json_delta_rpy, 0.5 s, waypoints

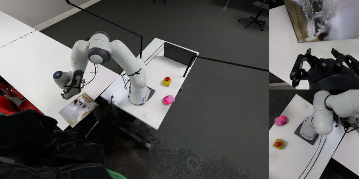R 519 314 27, 17 -6 -98, 24 97 -1, 88. Camera -336 568 1052, 32 -50 -81, -84 -54 0

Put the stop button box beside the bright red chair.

{"arm": {"position": {"x": -50.9, "y": -199.4, "z": 75.6}, "rotation": {"roll": 2.5, "pitch": 3.4, "yaw": -12.7}}}
